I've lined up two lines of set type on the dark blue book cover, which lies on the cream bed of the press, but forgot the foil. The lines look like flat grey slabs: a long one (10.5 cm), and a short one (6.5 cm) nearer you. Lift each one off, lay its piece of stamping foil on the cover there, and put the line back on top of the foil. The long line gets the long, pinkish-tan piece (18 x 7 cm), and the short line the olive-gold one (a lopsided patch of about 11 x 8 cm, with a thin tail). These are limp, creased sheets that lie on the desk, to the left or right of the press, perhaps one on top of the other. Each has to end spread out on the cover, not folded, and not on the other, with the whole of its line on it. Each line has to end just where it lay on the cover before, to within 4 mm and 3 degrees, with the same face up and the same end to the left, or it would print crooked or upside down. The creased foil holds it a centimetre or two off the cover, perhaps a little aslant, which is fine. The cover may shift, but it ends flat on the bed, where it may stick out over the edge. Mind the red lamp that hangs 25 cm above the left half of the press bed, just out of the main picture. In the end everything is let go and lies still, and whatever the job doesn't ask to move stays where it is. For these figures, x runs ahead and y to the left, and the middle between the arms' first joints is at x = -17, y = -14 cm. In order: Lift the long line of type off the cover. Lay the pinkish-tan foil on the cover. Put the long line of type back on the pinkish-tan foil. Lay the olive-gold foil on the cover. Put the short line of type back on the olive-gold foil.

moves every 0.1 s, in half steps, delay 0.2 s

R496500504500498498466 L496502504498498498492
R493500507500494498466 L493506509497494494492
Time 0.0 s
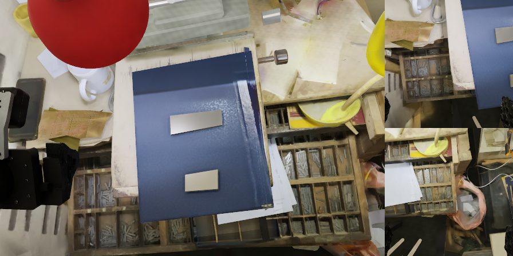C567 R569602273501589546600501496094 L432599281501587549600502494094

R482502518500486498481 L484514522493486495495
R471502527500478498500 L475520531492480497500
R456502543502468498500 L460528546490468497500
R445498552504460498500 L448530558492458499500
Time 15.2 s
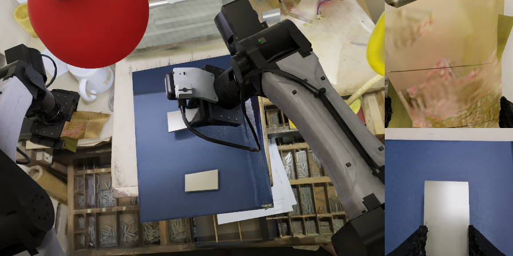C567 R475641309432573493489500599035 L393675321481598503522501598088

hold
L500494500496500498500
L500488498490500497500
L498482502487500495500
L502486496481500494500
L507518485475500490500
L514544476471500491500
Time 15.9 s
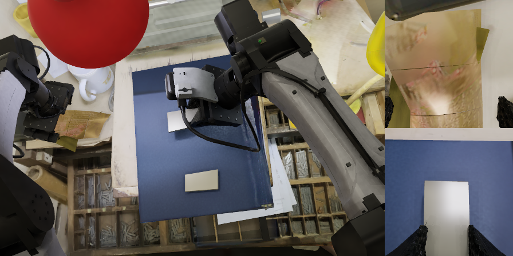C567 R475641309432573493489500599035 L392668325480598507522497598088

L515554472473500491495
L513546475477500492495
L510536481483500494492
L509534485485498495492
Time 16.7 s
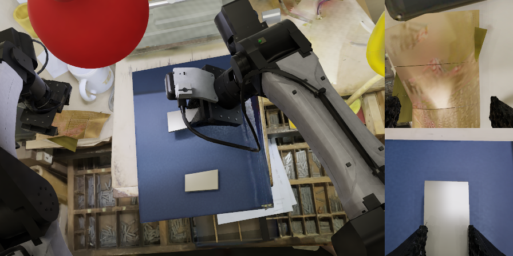C567 R475641309432573493489500599035 L393668324482598500521504598076

L501508494
L500500500
L500502500
L500506502
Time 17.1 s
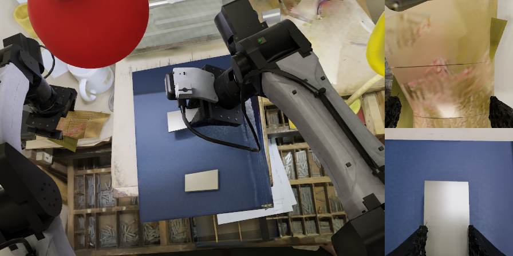C567 R475641309432573493489500599035 L393672323484599495522508597075

L500508502
L500508502
L500508502
L500508502500500500495
L500508502500500500495
L500508502500500500492
L500508502500500500492
L500508502500500500492
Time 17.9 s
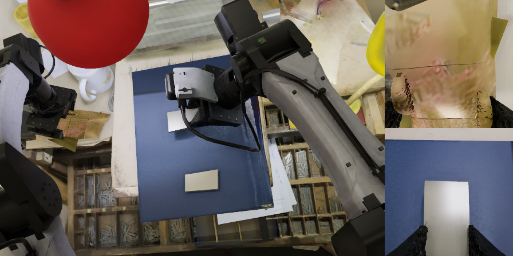C567 R475641309432573493489500599035 L393672323484599495522508597070

L498508500500500500492
L498506500502500500495
L498506500502500500495
L500506500500500500506
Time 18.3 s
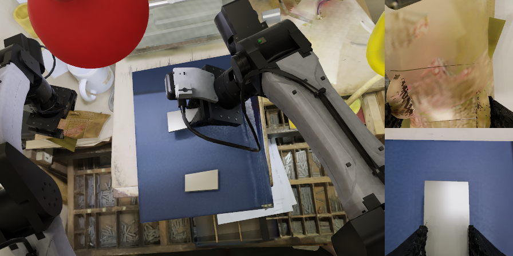C567 R475641309432573493489500599035 L394673323484599495521508597068

hold
hold
hold
hold
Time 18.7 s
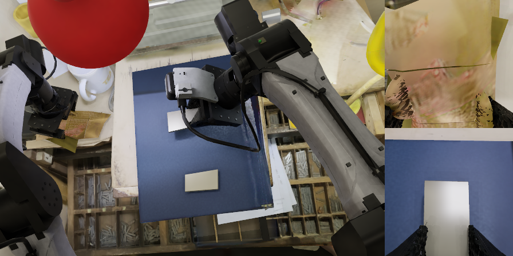C567 R475641309432573493489500599035 L394674323484599495521508597067

hold
hold
hold
hold
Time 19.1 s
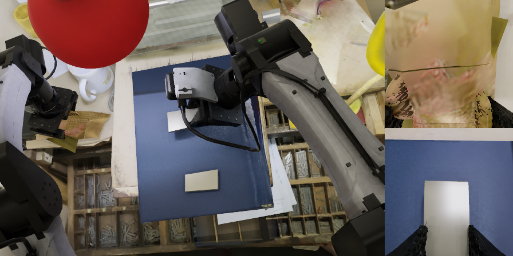C567 R475641309432573493489500599035 L394674323484599495521508597067

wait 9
L500492500
L500488500
L500476500
L500464500
L500448498502500502500
L501442492504500500500
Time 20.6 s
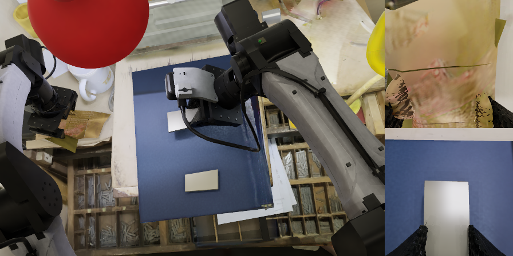C567 R475641309432573493489500599035 L393673323484599496521507597067

L503442488506500499500
L503432488510500499500
L503428490514500499500
L503428490516500498500
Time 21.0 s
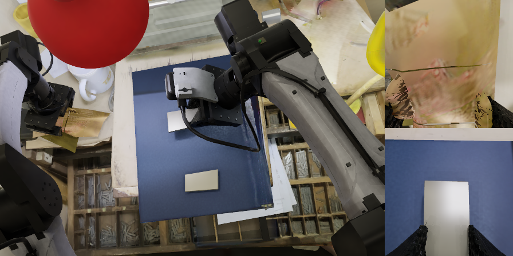C567 R475641309432573493489500599035 L393670324483599497521507597067

L502438496514500499500
L500450500512502499500
L500458504512502499500
L498460502512502499500
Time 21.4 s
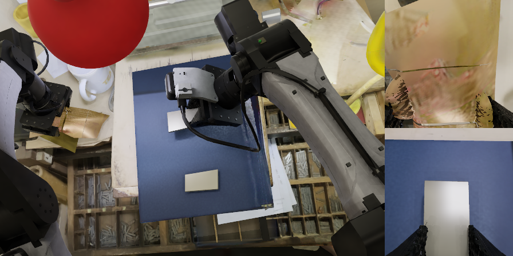C567 R475641309432573493489500599035 L394666322484599498521505598067

L498460502510500501500
L498458502510500501500
L496458504510500501500
L496468502508500501500
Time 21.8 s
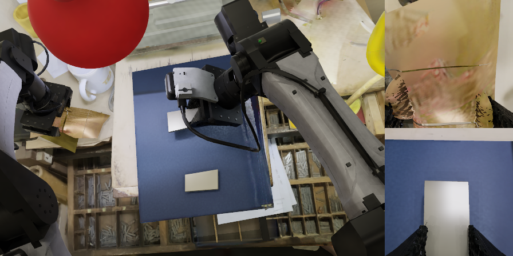C567 R475641309432573493489500599035 L395666322484599499522504598067

L498484500
L498502496
L498512496
L500510498
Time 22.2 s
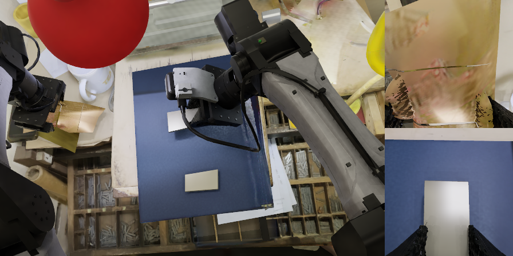C567 R475641309432573493489500599035 L394660323483599504521499598067

L498506502
L500506502
L500506502
L500506502
L500506502
L500506502
L500506502
R504496496 L500498498
R507494491 L497488494502500500500
R516482482502500502500 L497460486506498501500
R525470471 L494432479510494503500
R527460473506500503500 L496420476513494505500
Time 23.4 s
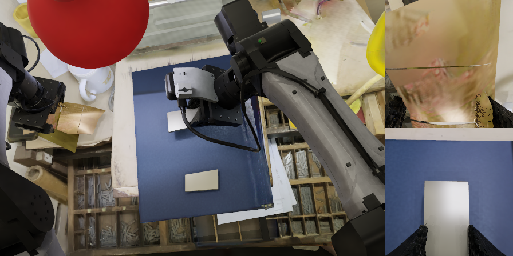C567 R475642309432573492489501599035 L394660322484599503522500598067

R533446472511500505500 L499400468517492506500
R541450468511498505500 L503398455515490505500
R539462468511498505500 L507412453511488505500
R541472466509498505500 L511416449510486503500
